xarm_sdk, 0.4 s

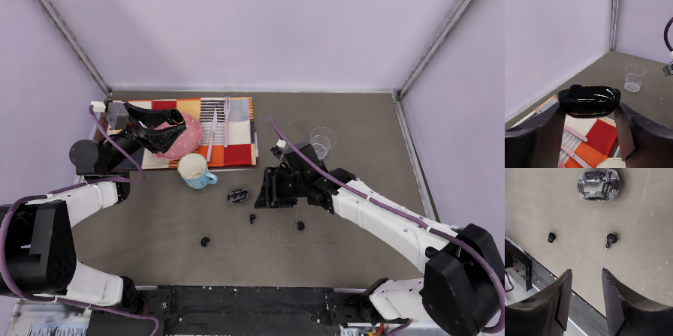R 250 -33 116, 21 63 -75, 23 -78 -59, 34. L 407 188 274, 57 -79 23, -81 -58 1, 54. Camera 12 -10 801, 45 1 -89, 1 -100 0
right.set_servo_cartesian([249.5, -33.0, 115.7, -142.0, -17.8, 2.9])
right.set_gripper_position(327)
left.set_servo_cartesian([406.9, 187.7, 273.6, 2.8, -76.5, 122.8])
left.set_gripper_position(515)

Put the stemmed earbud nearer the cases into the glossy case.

right.set_servo_cartesian([250.6, -19.7, 90.9, -163.2, -8.1, 8.1])
right.set_gripper_position(329)
left.set_servo_cartesian([406.9, 187.7, 273.7, 2.7, -76.5, 122.9])
left.set_gripper_position(333)
